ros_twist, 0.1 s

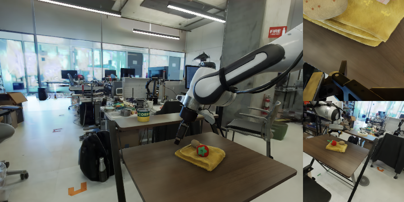R 794 143 70, 19 24 -95, -75 66 1, 88. Camera 254 519 366, 90 -40 -17, -40 -92 3

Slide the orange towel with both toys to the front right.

twist: {linear: {x: -0.003, y: 0.002, z: -0.019}, angular: {x: 0.01, y: 0.01, z: -0.03}}
gripper: {position: 0.089}
